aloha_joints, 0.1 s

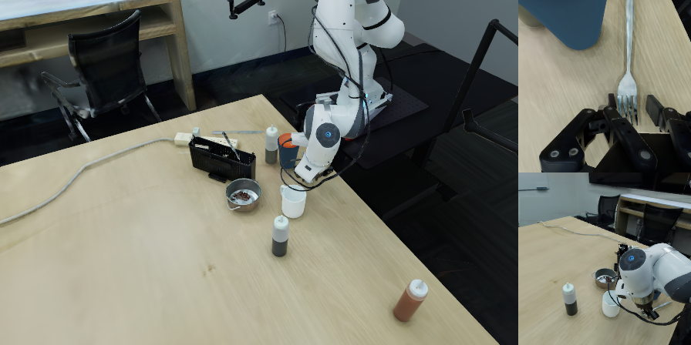R joints 18 36 16 -123 -29 133 -7, 387 228 25, -19 -36 -91, -89 45 1, 44. Camera 1013 934 964, -36 -61 -70, -86 50 0
[0.313, 0.629, 0.279, -2.144, -0.506, 2.315, -0.123, 0.50]

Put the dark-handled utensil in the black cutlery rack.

[0.318, 0.645, 0.273, -2.137, -0.515, 2.326, -0.115, 0.49]
